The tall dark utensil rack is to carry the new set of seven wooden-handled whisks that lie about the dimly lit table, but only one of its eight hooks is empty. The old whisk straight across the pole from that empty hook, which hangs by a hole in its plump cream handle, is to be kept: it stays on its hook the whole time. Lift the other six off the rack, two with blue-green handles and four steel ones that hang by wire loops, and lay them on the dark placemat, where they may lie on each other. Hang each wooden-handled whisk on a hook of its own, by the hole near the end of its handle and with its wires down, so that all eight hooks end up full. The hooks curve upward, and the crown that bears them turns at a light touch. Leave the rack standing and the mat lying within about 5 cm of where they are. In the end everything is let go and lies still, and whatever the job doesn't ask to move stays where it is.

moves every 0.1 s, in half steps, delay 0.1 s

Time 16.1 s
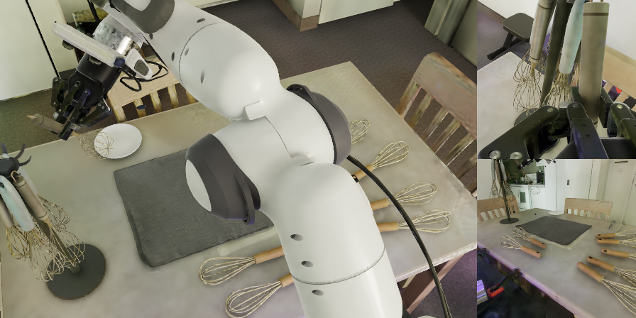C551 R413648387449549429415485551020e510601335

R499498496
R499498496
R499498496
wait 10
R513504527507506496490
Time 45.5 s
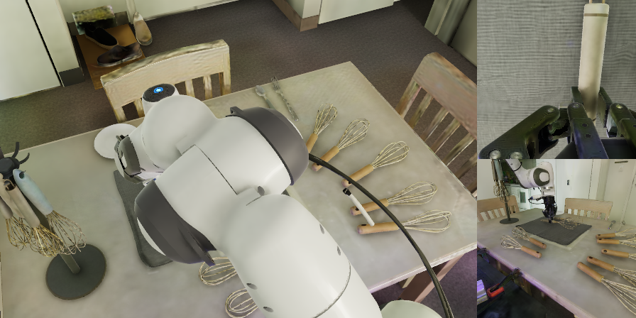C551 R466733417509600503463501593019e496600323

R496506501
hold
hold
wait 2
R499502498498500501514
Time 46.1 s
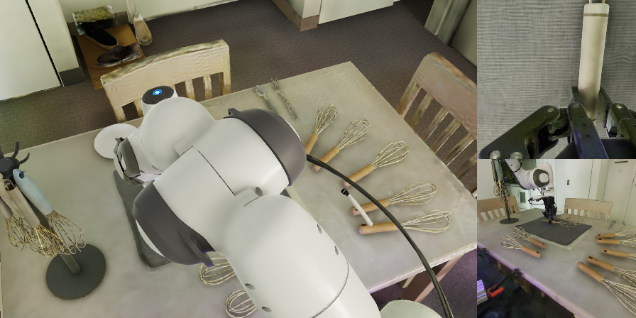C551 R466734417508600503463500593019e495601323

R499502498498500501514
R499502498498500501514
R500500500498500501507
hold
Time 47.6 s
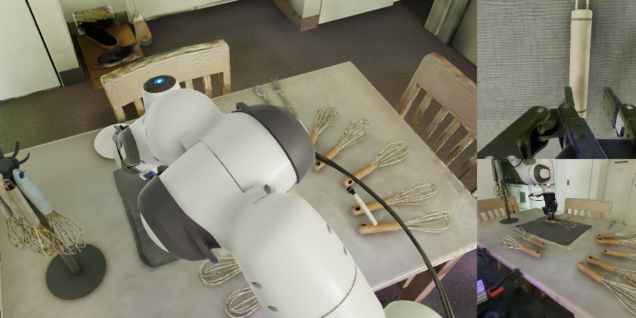C551 R463723418500600500467500594033e500595323

R490374432481508550500
R485386415481508552500
R482396405483508552500
R477402396485508549500
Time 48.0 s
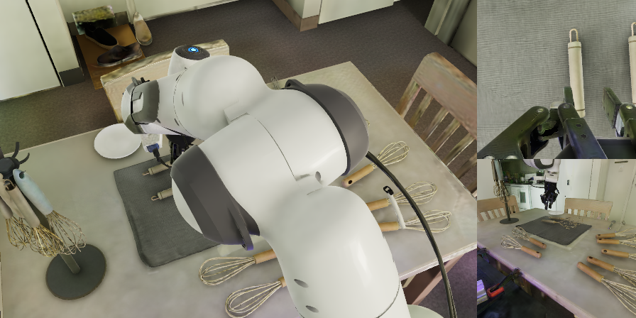C551 R459706412473596492473500596033e511584319

R478408394486508549500
R477410392488508548500
R479412391489508550500
R481412390489508550500
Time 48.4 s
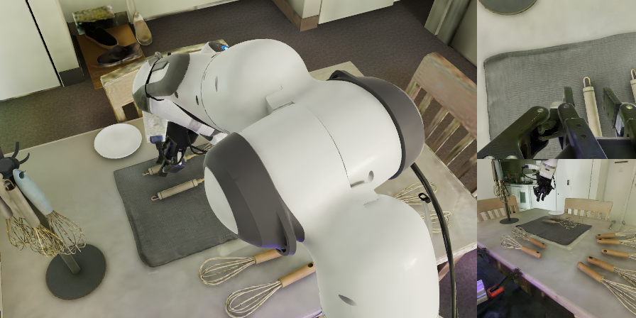C551 R452693400449585488479501598033e520575312

R484414392491510549500
R484414394493510549500
R484416394493510549500
R484416394493510549500
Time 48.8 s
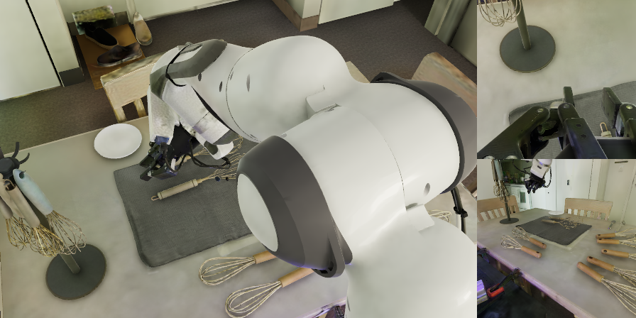C551 R446680388427568488484501599033e528569304

R487418395495512548500
R485420397495512550500
R485422397495512550500
R480424399497512549500
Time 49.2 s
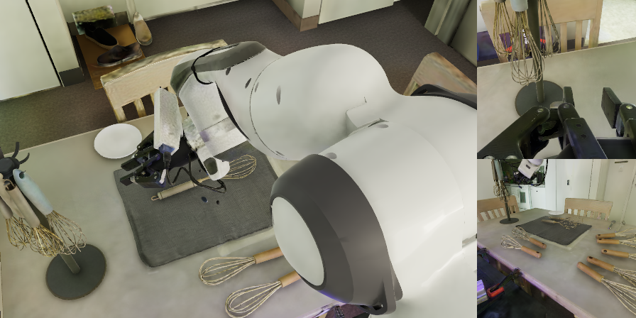C551 R440667376411545490490501599033e534565295

R475428403497512547500
R463434407498512547500
R452440411498512547500
R452464430499510534500
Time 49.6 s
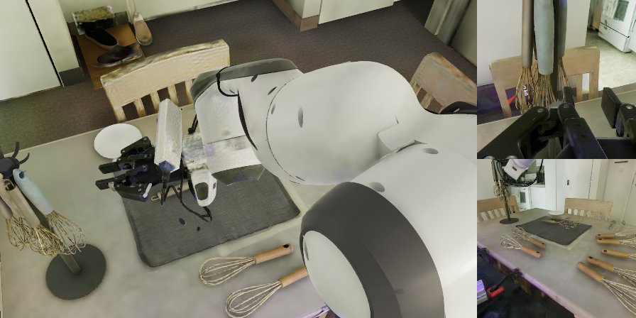C551 R432654366402519496496500600033e537563289

R460486448499506521500
R472500465499504511500
R479506475500504506500
R484512482
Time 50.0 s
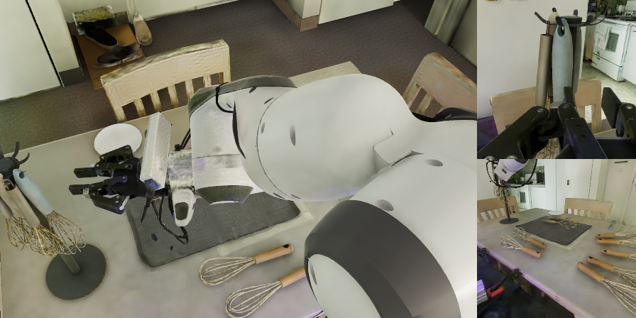C551 R425649361400508499499500600033e537563287

R486516482499502503500
R486518483
R485520486498500501500
R485522486498500501500
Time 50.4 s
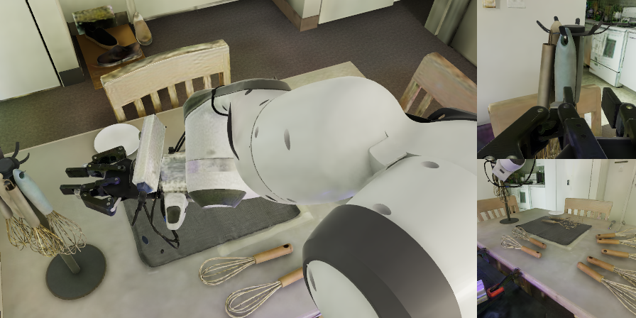C551 R423648359400506499499500600033e536563287

R486522488
R491522490
R494522494
R496522495
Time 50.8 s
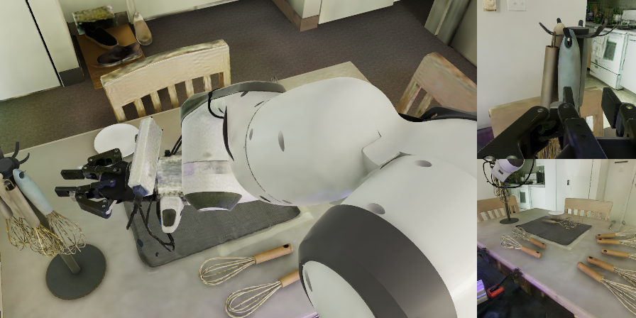C551 R421648359400504499499500600033e536563288

R498522494
R498522494
R498522494
R498520494
R501514496
R502508499
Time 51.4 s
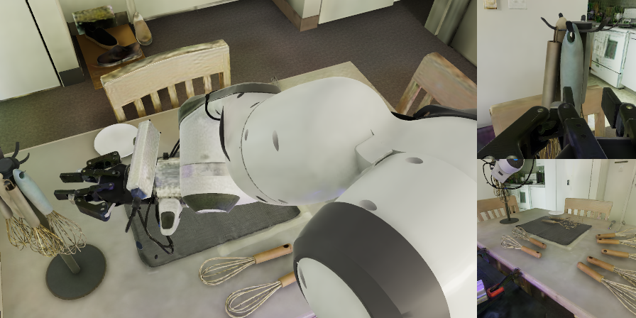C551 R420651358400505499499501600033e535563288

R504502501
R505500503
R504498501
hold
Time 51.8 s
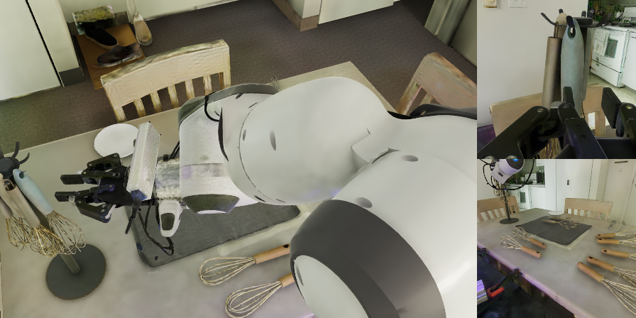C551 R421651358400505499499501600033e534563289

hold
hold
R498522492502506499500
R493546485502512499500
R477560482500512500500
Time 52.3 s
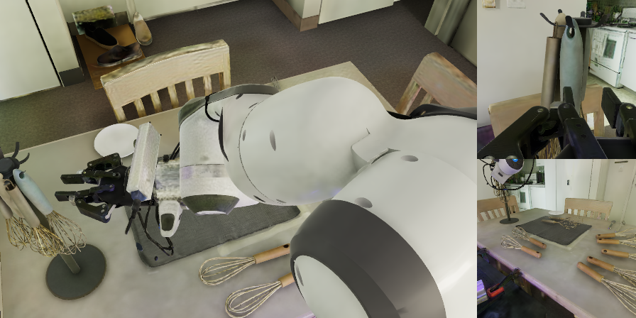C551 R420653358400504503503500600033e533564290

R464562480499510498500
R464550487
R463532495
R463518504
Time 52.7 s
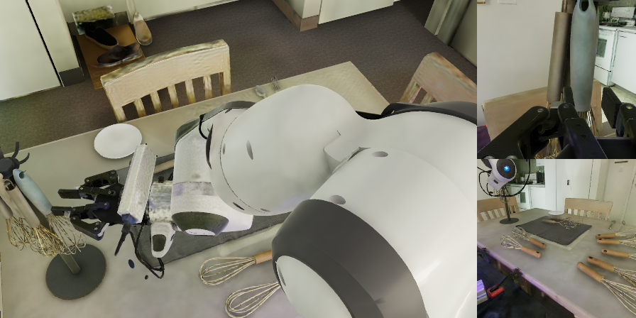C551 R417659355400505506506501600033e530564291

R461508511
R461506511
R463508508
R471510507
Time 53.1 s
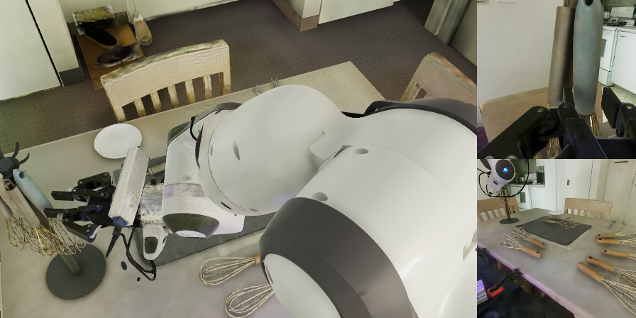C551 R413659355400504506506500600033e528565292

R473510507
R473510507
R468508506
R468508506
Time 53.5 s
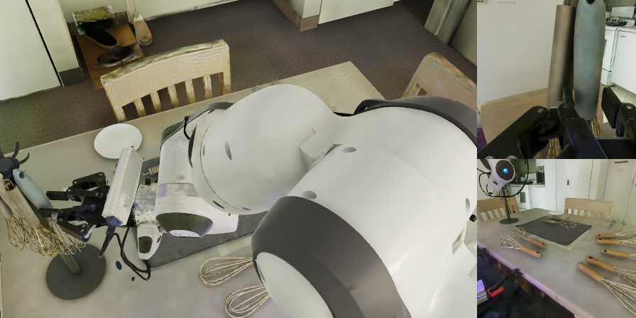C551 R411660355400504506506500600033e527566293

R475508506
R481508506
R485508507
R487506506
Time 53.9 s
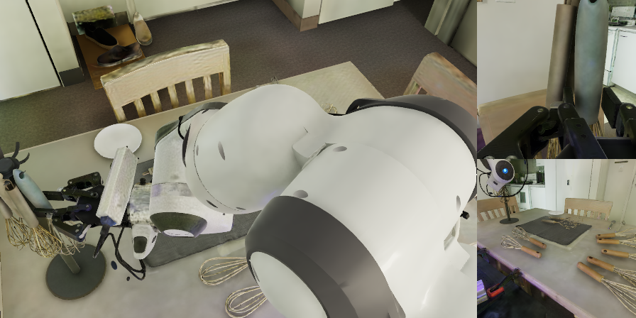C551 R409660355400505506506500600033e526566294

R487506504
R489506504
R493504504
R497502505
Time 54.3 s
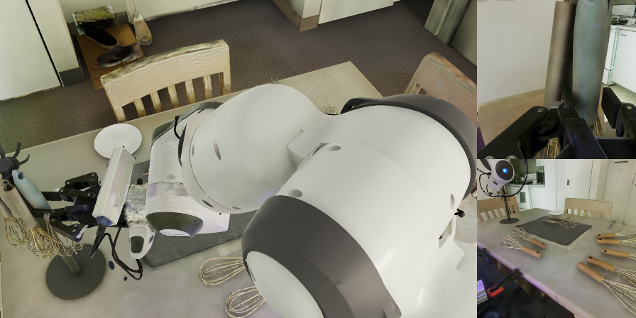C551 R407661355400505506506500600033e525566294

R502500506
R503500503
R504498501
hold
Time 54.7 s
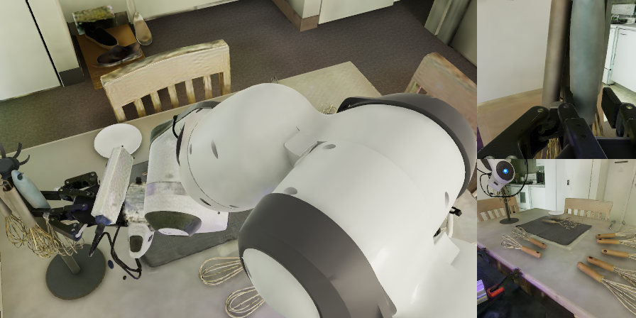C551 R407661356400505506506500600033e524567295

hold
R501498497
R501498497
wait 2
R501498497500500500467
R501498497500500500467
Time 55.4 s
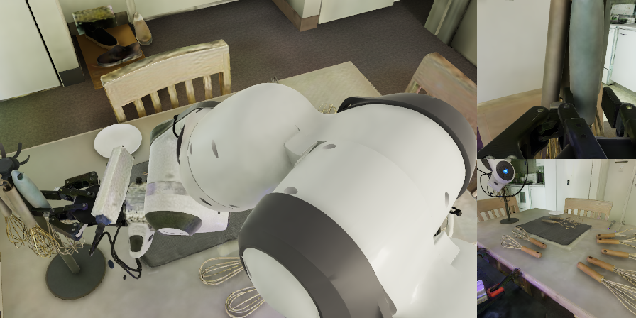C551 R407661356400505506506500600029e524567295

R503498497500500500470
R503498497500500500475
R503498497500500500475
R503498497500500500475
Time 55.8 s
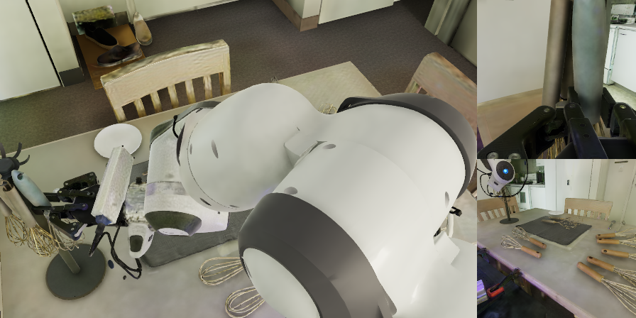C551 R407661356400506506506500600024e525566295

hold
hold
hold
hold
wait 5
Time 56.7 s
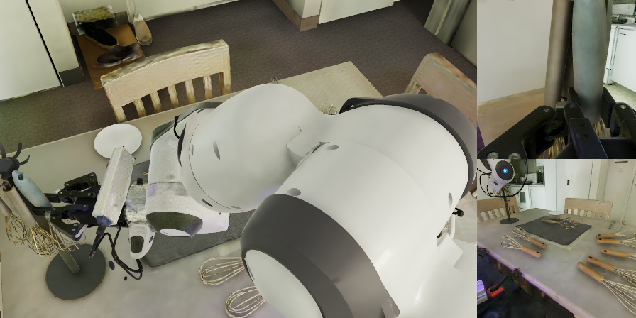C551 R408661356400505506506500600024e525566295

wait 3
R506498500498490494490
R515498499496480487490
R523494501494470481490
R528492508493468477490
R528490514492468475490
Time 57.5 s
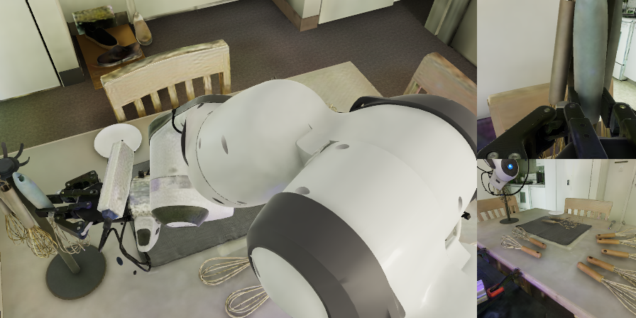C551 R411660354401512494494500600024e527566294

R526490515491468473490
R520492517491468473490
R517496520491468473490
R513498521491468473490
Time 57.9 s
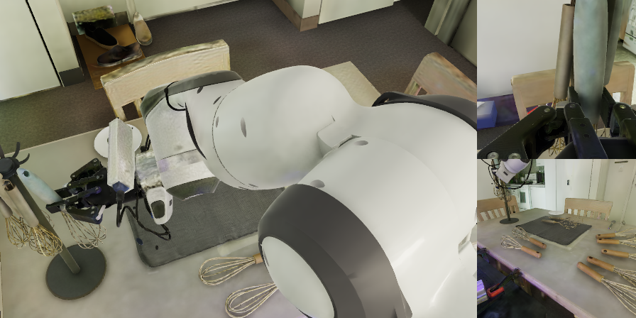C551 R415658356405524479479503598024e529565294

R513500521492466475490
R511502522492464475490
R510506524492464475490
R507510529494464475490
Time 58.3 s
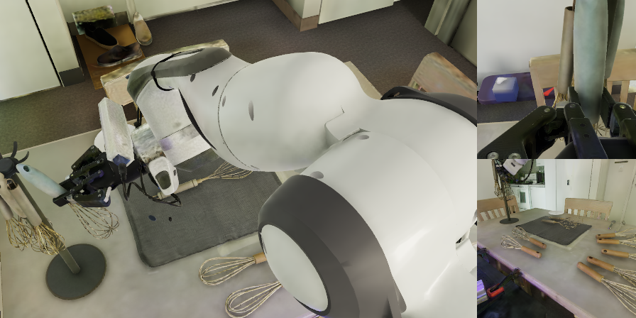C551 R418656357413536465465506593024e529566296

R506510532493464473490
R506508532495464472490
R505508534495464472490
R510506530495472478490
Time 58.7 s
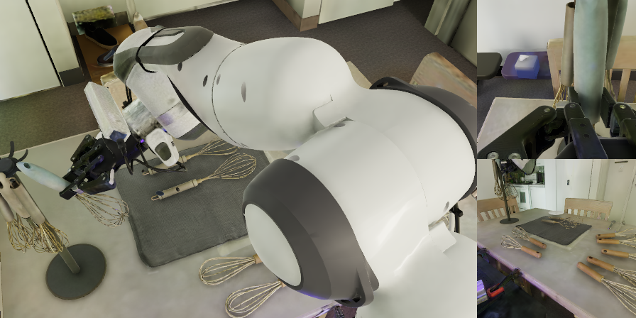C551 R420656360425546453451509587024e526568301

R513504527493482485490
R518498522491490490490
R524490515491494492490
R530480513492496494490
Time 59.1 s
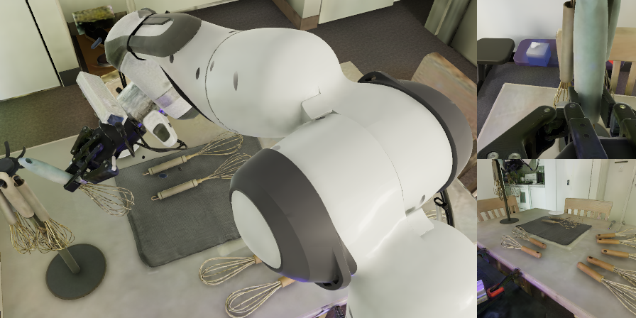C551 R421654363430549449446510584024e525569304

R533472512492496494490
R538472513492496494490
R538476515491496492490
R536482513491496492490
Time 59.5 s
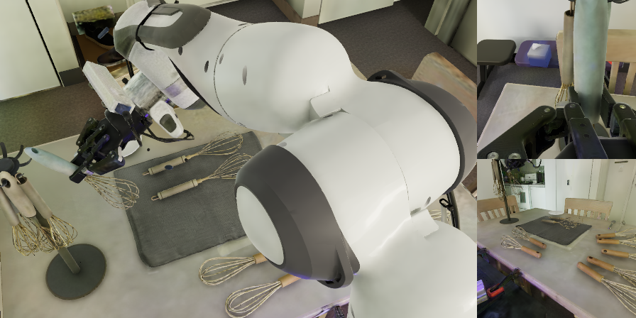C551 R425650366429549449446510584024e526569304

R531490511493496492490
R527494510493496492490
R523494507493496492490
R523494507491496492490
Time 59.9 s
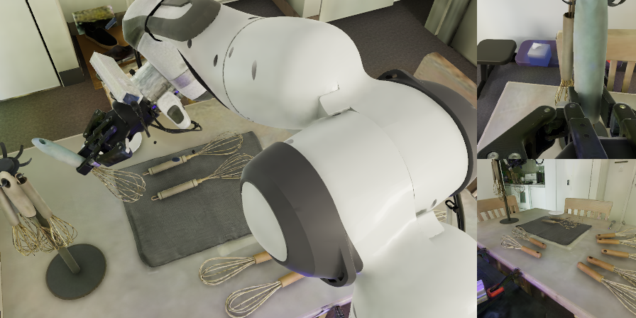C551 R427648368429549449447510584024e527569304

R526494508492496494490
R523496505492496494490
R520500504494494494490
R516502499493494492490
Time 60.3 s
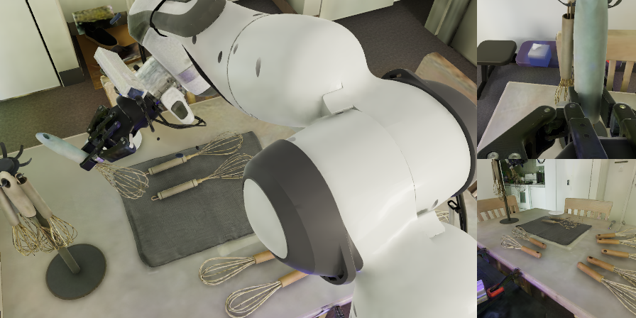C551 R429647369429548449447511584024e527569304

R514504498493494492490
R512504498494496494490
R512506498494496494490
R509506501494496494490
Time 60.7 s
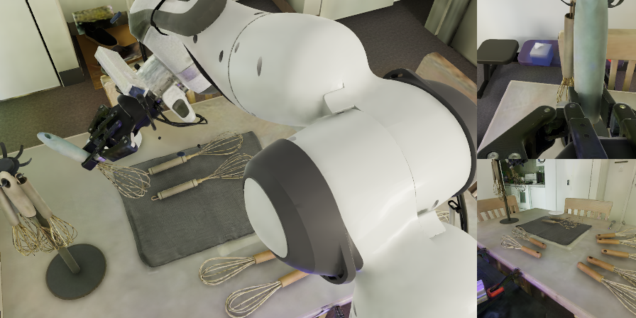C551 R430647369430549447446512583024e527569304

R505506503494498496490
R499506504
R497506503
R496504501
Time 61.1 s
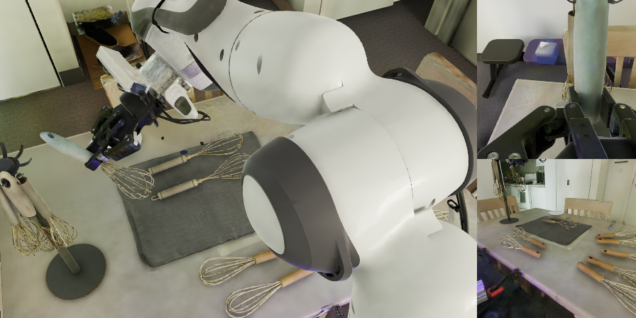C551 R431647369432549446445515582024e527569305

R496502501
hold
hold
hold
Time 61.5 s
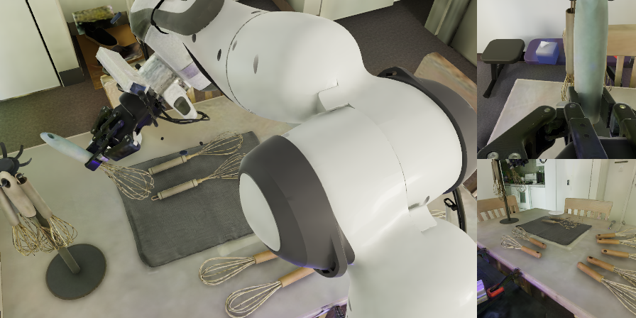C551 R431648369432549446445515582024e527570306

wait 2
R525508511506500494490
R552516525511502488490
R574522539515504482490
R559514533513504487490
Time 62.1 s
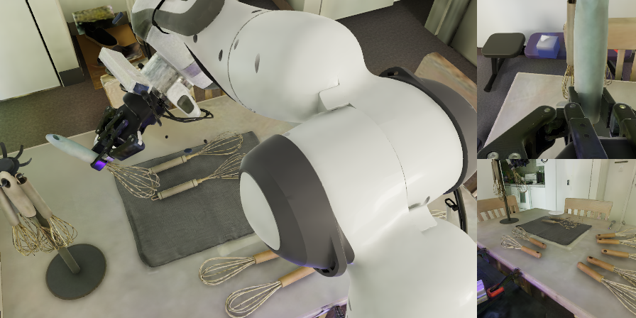C551 R436650372435554447445516582024e527570306

R553526533516506484490
R547544535519506481490
R551562540524506475490
R537550530519506481490
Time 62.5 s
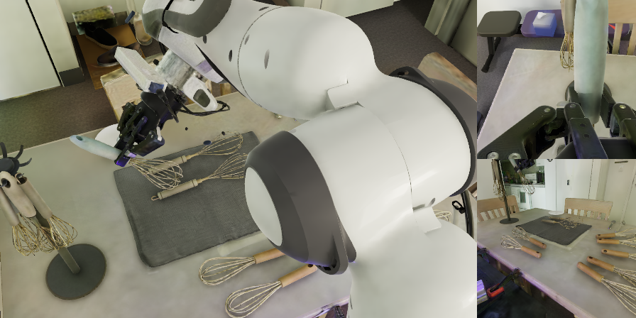C551 R444655377440563451448514584024e528569306

R535558531519506481490
R533570531520506479490
R537584536524506475490
R526568527519506481490
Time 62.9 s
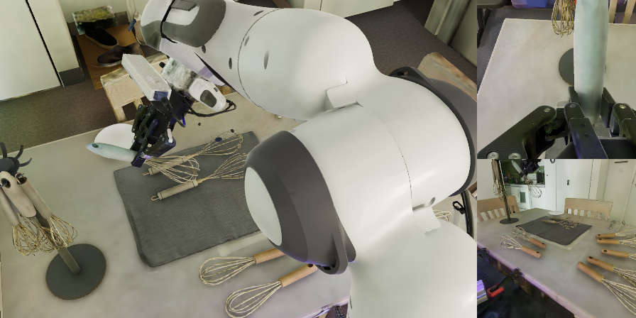C551 R450664383447575459451512586024e527570306

R526572527518506479490
R530576532520506477490
R535586537523506474490
R526568527518504479490
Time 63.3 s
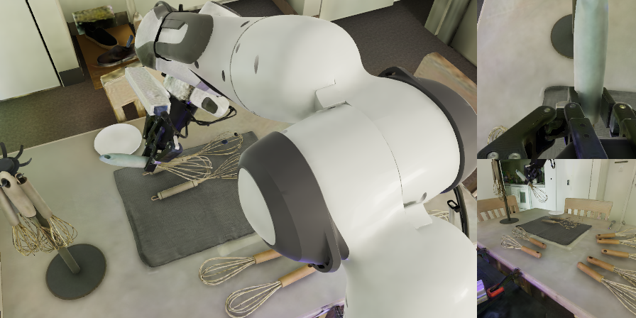C551 R453673387455582466453511588024e526571307

R526572527518504479490
R530576532520504477490
R536586539523506474490
R528568529518504479490
